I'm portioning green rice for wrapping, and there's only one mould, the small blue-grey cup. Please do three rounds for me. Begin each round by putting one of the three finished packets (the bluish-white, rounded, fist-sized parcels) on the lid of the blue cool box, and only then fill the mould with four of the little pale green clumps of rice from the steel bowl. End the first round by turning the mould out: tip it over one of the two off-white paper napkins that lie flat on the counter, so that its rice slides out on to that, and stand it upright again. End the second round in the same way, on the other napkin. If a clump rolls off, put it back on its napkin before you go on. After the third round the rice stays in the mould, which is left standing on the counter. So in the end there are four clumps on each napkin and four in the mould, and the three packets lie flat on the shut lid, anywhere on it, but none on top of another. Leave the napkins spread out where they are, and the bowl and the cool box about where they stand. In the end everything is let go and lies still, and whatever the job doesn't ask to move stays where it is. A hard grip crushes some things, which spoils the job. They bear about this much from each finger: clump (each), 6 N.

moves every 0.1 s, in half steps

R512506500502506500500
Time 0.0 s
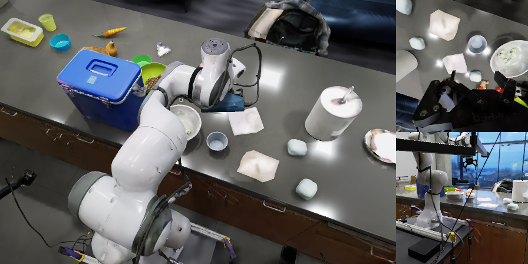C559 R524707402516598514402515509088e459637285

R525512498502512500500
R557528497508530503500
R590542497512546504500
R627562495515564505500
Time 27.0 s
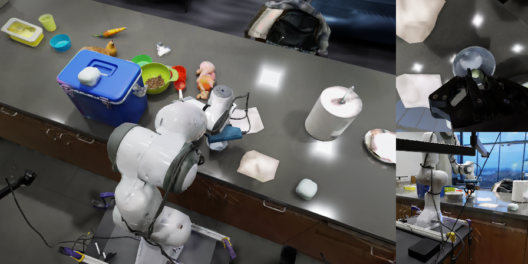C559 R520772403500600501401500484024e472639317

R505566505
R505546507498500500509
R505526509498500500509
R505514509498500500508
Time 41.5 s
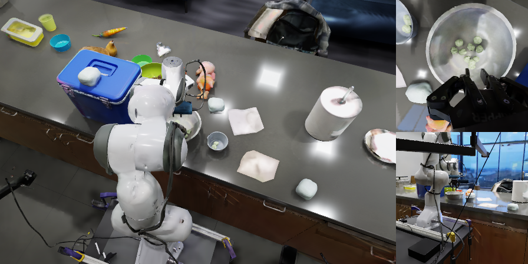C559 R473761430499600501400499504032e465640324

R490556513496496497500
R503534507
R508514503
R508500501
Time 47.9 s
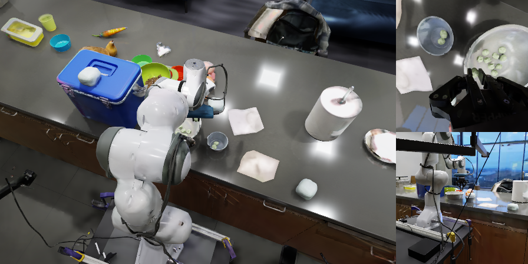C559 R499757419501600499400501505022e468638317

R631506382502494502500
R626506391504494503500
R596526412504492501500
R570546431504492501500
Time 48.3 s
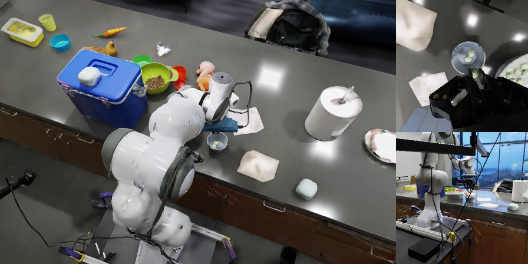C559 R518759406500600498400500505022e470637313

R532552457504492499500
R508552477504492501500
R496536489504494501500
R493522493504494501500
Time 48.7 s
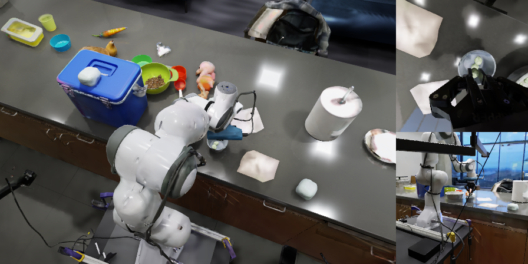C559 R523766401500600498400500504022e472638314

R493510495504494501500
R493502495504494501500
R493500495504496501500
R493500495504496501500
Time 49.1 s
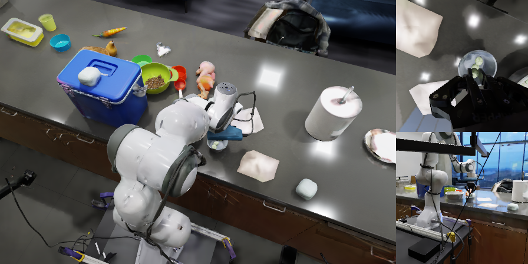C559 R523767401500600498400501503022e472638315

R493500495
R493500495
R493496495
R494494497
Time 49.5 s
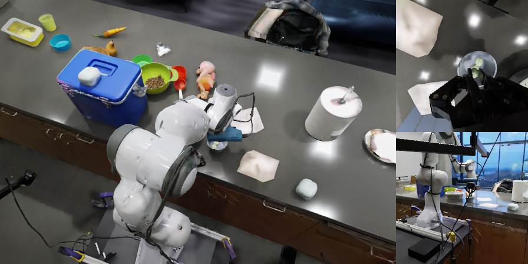C559 R523768401501600499400501502022e472638315

R494494497
R496494499
hold
hold
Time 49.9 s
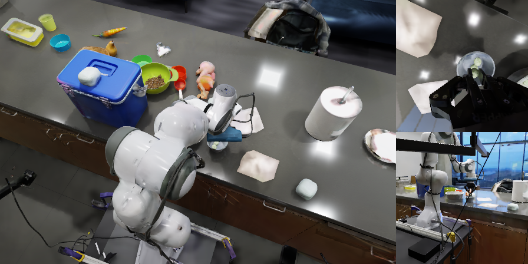C559 R522767400500600500400500502022e471638313

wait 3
R502512500
R502522500
R502542502
R504560503
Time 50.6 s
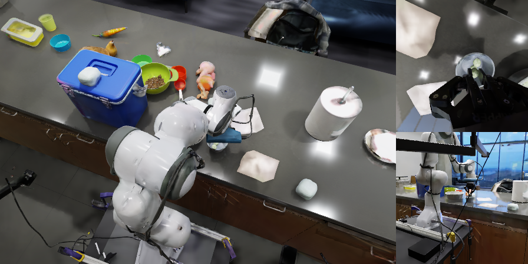C559 R522769400500600500400500502022e472638314

R505560505
R507556505
R507538507500500500510
R507522509500500500510
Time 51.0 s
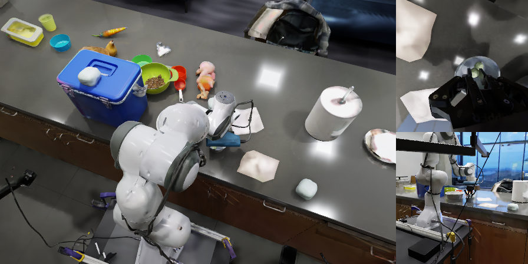C559 R522775399499600500400499503028e473639318

R507512507500500500508
R507506507
R507506507
R507506507
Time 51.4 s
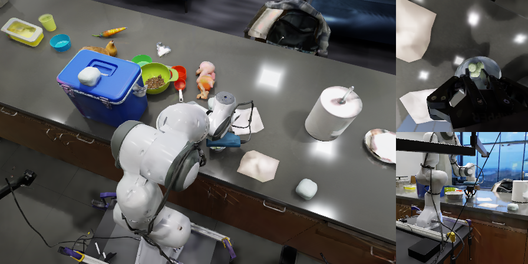C559 R522776399499600500400499503032e473639319

R505506507
R505506507
R505504507
R503502507
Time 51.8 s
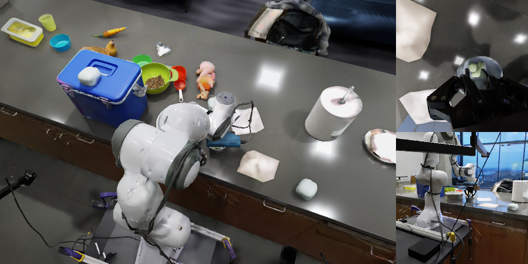C559 R522777400500600500400500503032e474639319

R503482505
R502462502
R493422503
R484388499
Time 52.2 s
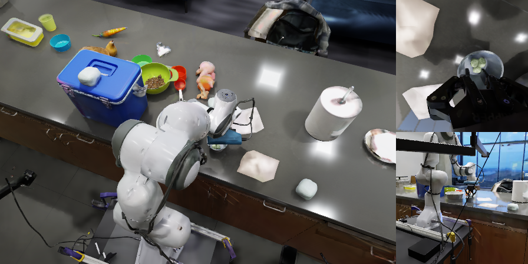C559 R523773402500600501400500502032e473639319

R465386504498490500500
R452400506496482499500
R416432520496460497500
R389460536494440497500
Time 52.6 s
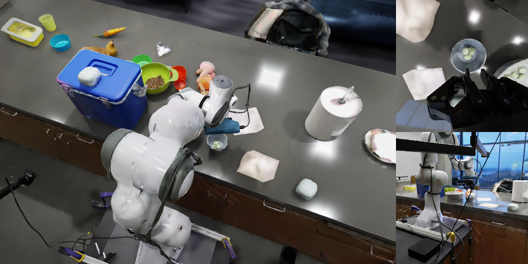C559 R515760408499600503401499490032e469637312

R359480554494424497500
R343486567492416497500
R348490570493416495500
R358494572493418495500
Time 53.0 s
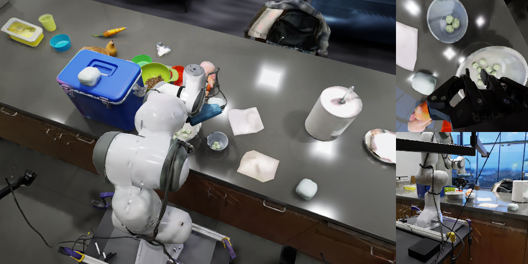C559 R491758420499600503413500450032e466637314

R397504556492428497500
R428514541492436497500
R457546527492460497500
R466572521492478497500
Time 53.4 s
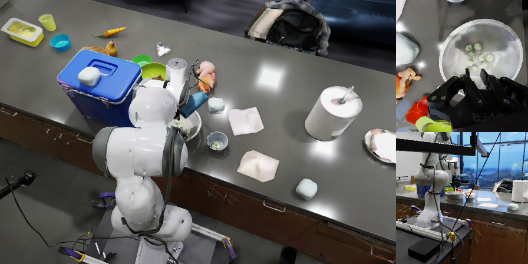C559 R477760427498600502431500428032e465639320

R479576515495490495500
R490570511497494495500
R501542506
R506518503
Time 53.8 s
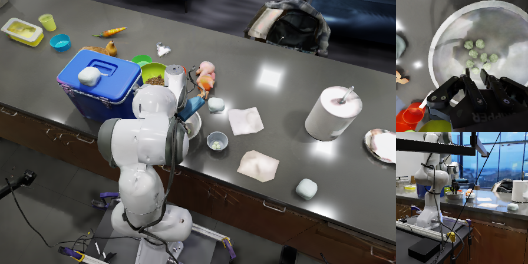C559 R474771428498600499434498425032e465641329

R508500503
R508492501
R506492501
R506492499
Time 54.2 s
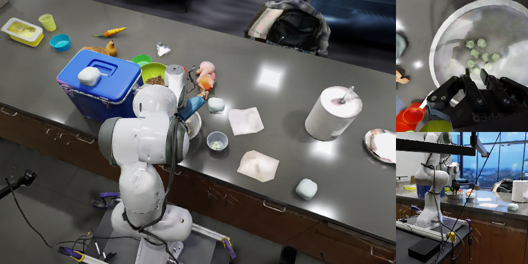C559 R474772429498600500434499425032e465642329

R507494497
R505496495
R503496494
R501496494
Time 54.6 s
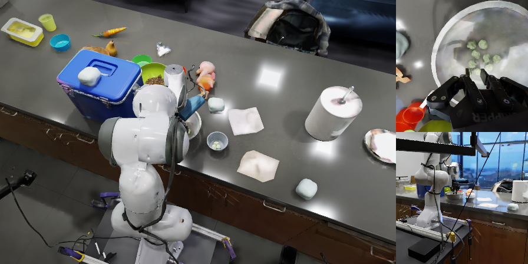C559 R475772429500600500435500424032e465642329

R499496496
R499496496
R499496496
R499496494
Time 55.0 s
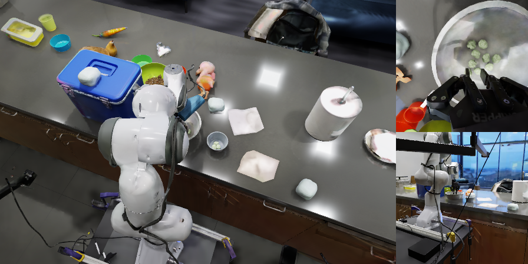C559 R475771429500600500434500424032e465642329

R499498494
R499500494
R499502492
R499502492
R499502494
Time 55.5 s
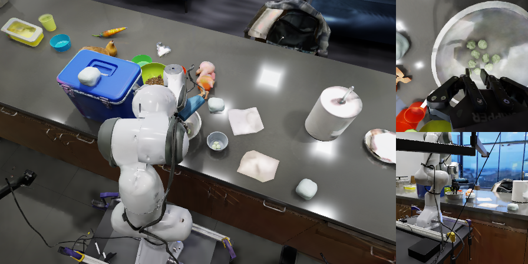C559 R475771429500600500434500425032e465642329

R501500496
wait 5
R505512497
R507522493
R509536495
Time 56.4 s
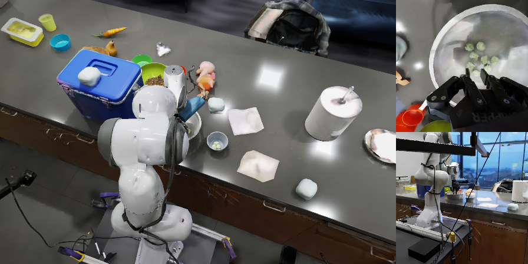C559 R475772427500600498434499425032e465642329

R508546501
R507550509
R506554515
R505552517
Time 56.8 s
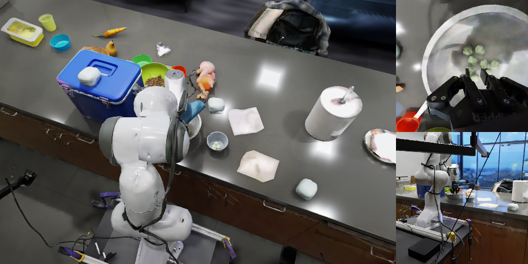C559 R476777425500600497434498425032e466642331

R505548517
R505540517
R506532515
R505526517
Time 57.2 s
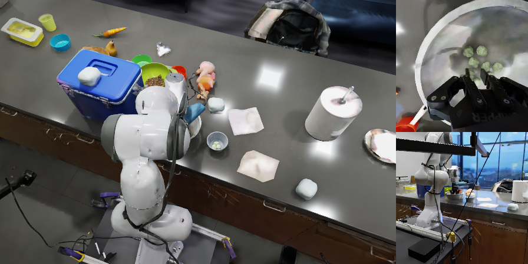C559 R476781425500600497434498425032e466643333

R505520517506498501500
R505518517
R505518517
R506518515
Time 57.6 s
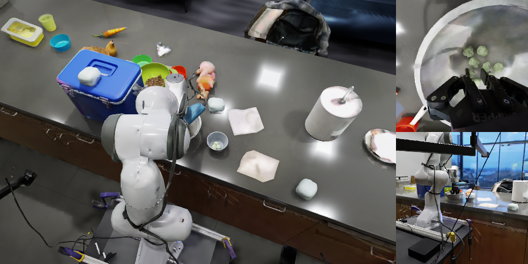C559 R476781425500600498434499425032e466644333

R506518515
R504516513
R503512509
R499506506
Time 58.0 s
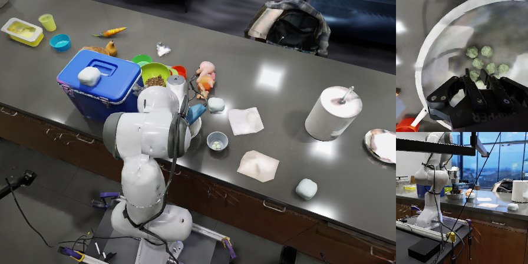C559 R477783426500600500434500425032e466644335

R497500506
R495496505
R495496503
R495496503
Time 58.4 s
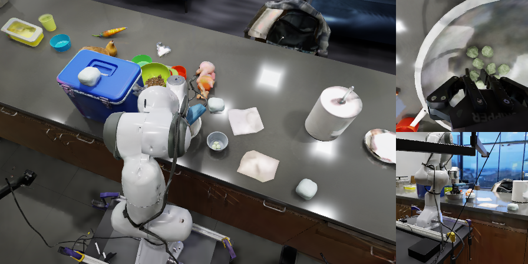C559 R477784427500600500435500424032e466645335

R497496504
R497498504
hold
hold
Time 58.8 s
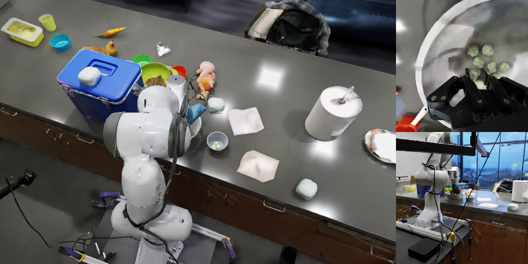C559 R476783427500600500434500424032e466645335

hold
hold
R500500498498500500491
R500500498498500500491
R500500498498500500493
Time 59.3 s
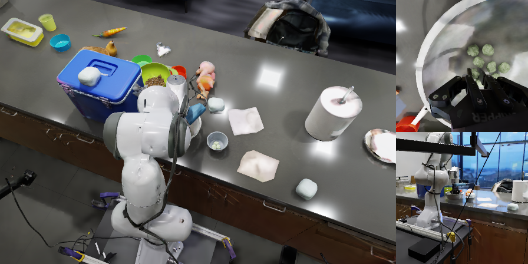C559 R476783427500600500434500425023e466645335

hold
hold
hold
hold
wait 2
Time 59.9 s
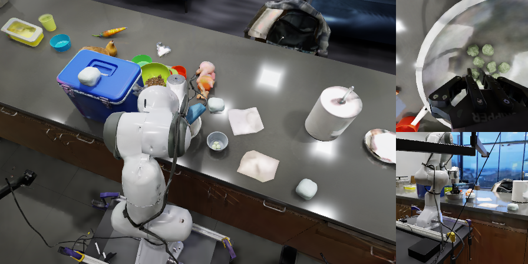C559 R476783427500600500434499425023e466645335

hold
R500490498
R500482498
R500452500
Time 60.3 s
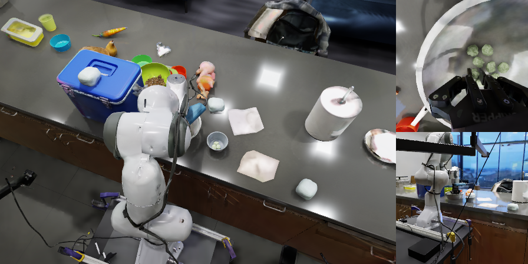C559 R476783427499600499434499425023e466644335

R500424500
R505382497
R508352489
R520364479504506499500
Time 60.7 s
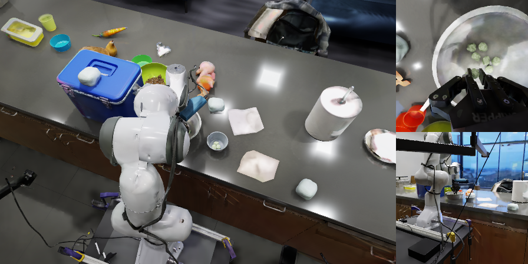C559 R477769428499600498434498425023e466642329

R532388469504510499500
R543428459504536499500
R550458454502564498500
R565482440502586498500
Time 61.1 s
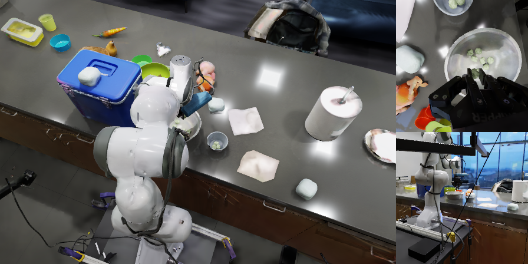C559 R482757426500600499425499434023e465639320

R577494428502598498500
R588498419502604498500
R593498416502608498500
R593496416505608497500
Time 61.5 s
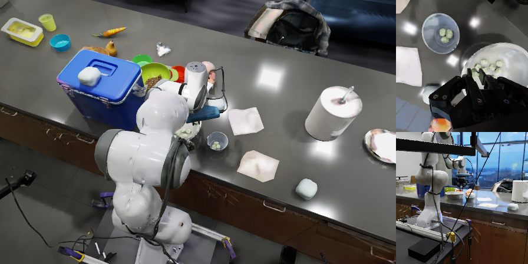C559 R498758415499600497401499485023e467638315

R593496418505608497500
R586498423505608495500
R583500429507606495500
R562502443507598495500
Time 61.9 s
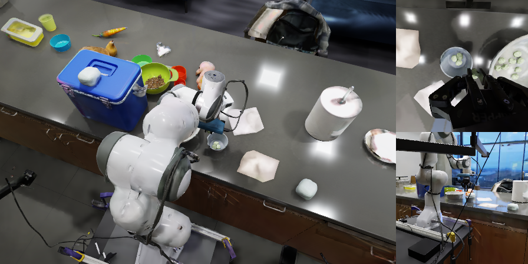C559 R510758406498600497406499533023e468637311

R546506457507588493500
R536526465505560493500
R536546467505534495500
R527552472505518495500
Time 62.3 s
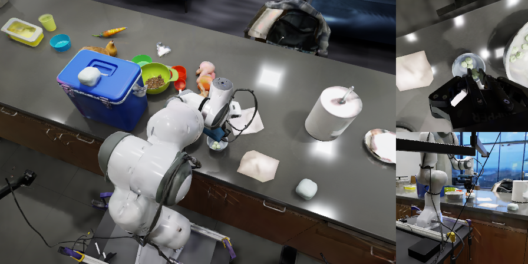C559 R518761400498600498422500563023e469637310

R521554481505510495500
R512540492505506495500
R504524499505504495500
R504510501505504495500
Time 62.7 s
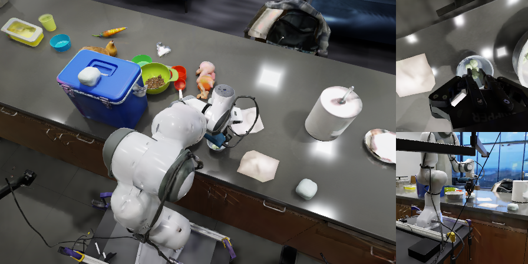C559 R519767398498600497424500564023e470637312

R504504501505504495500
R502502500505504495500
R502502500505504495500
R501502496505504497500
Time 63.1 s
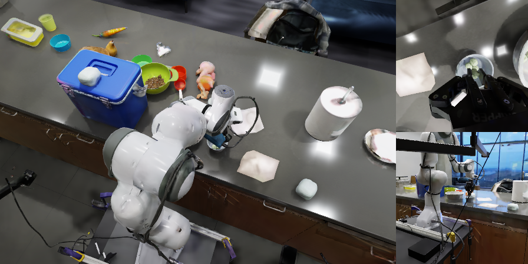C559 R520767398499600499424500565023e470637312

R499502496
R499498494
R499496496
R501494496
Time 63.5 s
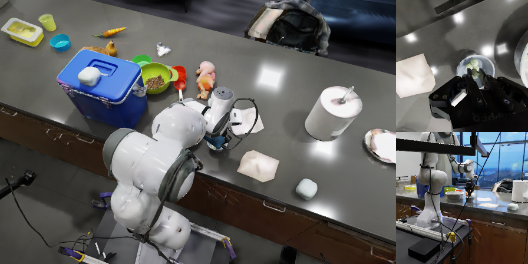C559 R520768398500600500425500566023e470637312

R500494498
R498496498
hold
hold
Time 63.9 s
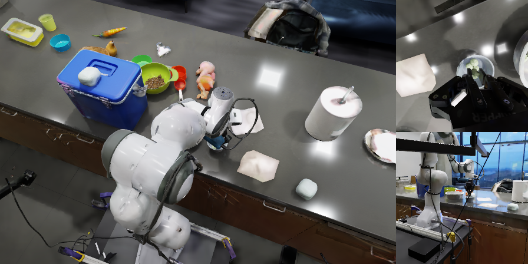C559 R520767398500600500425500566023e470637311

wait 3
R502520502
R502538502
R502554502
R501564504
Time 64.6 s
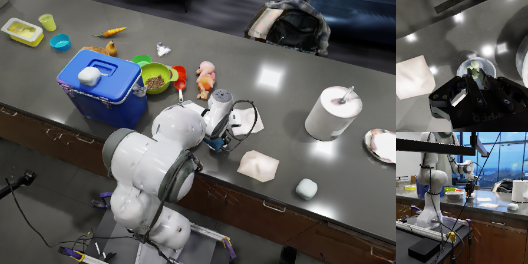C559 R519770397500600500425500566023e470637312

R503552507498500500510
R503536509500500500510
R504520511500500500508
R505510509
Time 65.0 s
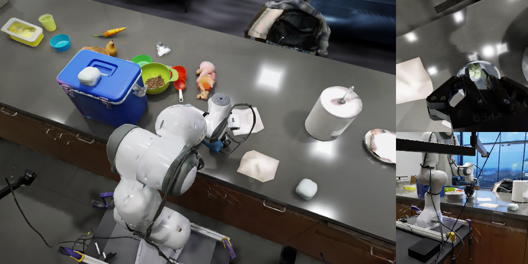C559 R519775397501600500425501566033e472638315

R505508509
R505508509
R505508509
R503506507
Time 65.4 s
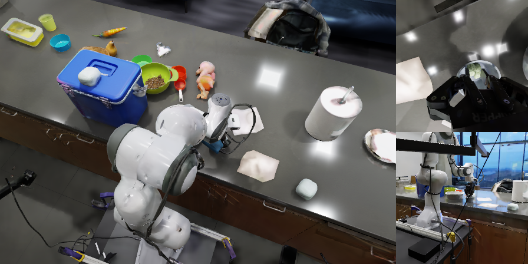C559 R519775397501600500425501566033e472638316

R503504507
R503502507
R503482507
R501464504
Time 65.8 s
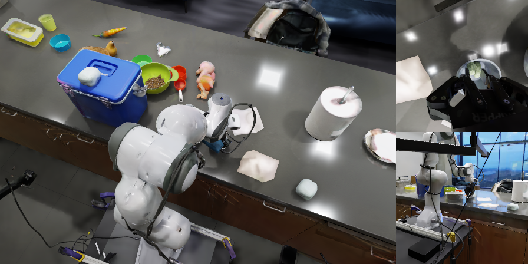C559 R520776398501600500425501566033e472638317

R500436502
R499410496
R499416494498518502500
R500430490498536500500
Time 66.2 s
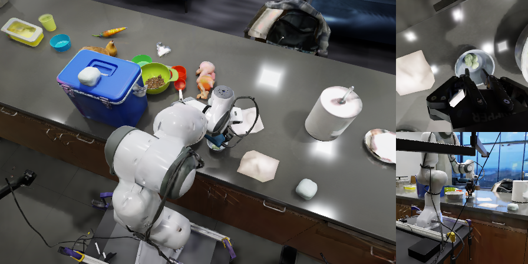C559 R521767401501600502428500569033e471638314

R504454488497564495500
R508472487495586493500
R514484490493598491500
R515488494493604491500
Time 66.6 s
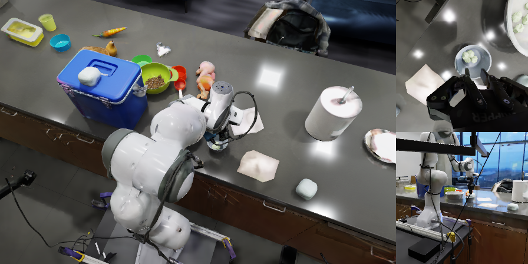C559 R523763402505600501464500593033e470637312

R521492497494608489500
R524496502492610488500
R526498502486608488500
R526500504480606487500
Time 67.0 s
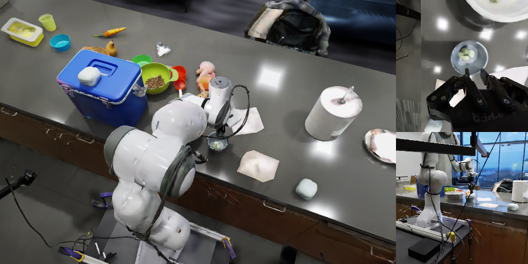C559 R526762403509599495520503598033e471638316

R528498505464600484500
R528498505450596482500
R529498511440594482500
R530502517436592481500
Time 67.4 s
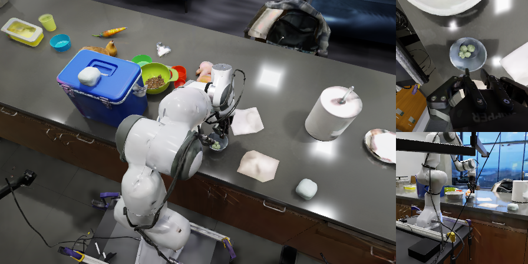C559 R528761403507595469566519573033e476643328

R531504521434592481500
R533506524434592481500
R531504523438588484500
R524504526441584486500
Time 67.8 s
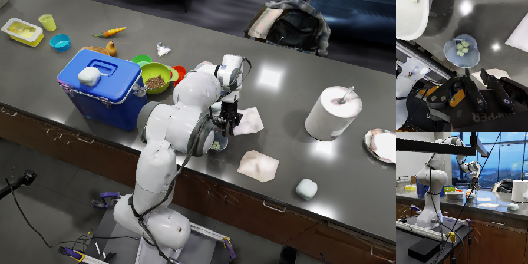C559 R531762403497582443590526534033e483655346

R518500527453566490500
R512498526464552494500
R504494523478532498500
R497488518488518502500
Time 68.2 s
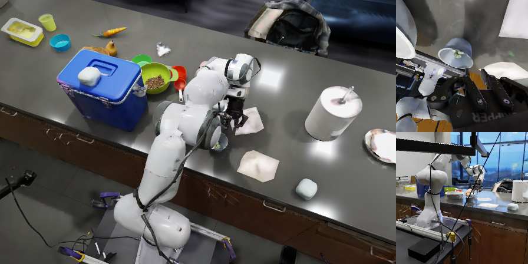C559 R535764406483570430597524500033e490672360

R494484513495510503500
R491480507497506504500
R489480502499506506500
R490482498499504506500
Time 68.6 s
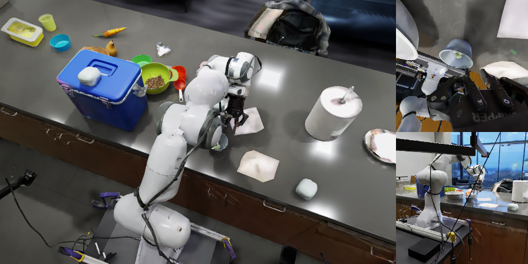C559 R535763407482569430597523498033e490674362

R492488499499504504500
R496496497
hold
hold
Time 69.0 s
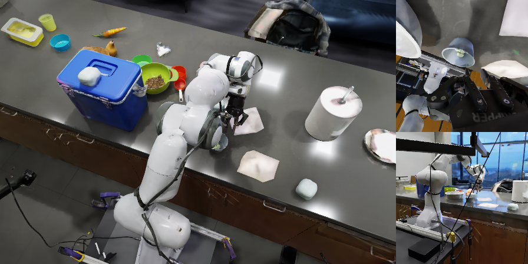C559 R534762407480568430597525496033e490674361

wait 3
R497510495
R496520489
R492538476
R489554466
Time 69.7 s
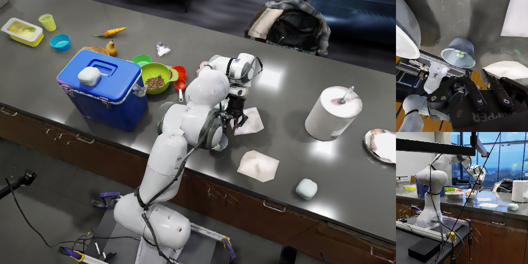C559 R533764405479567429597525496033e491674362

R488558462
R487554457
R488540460
R488528464
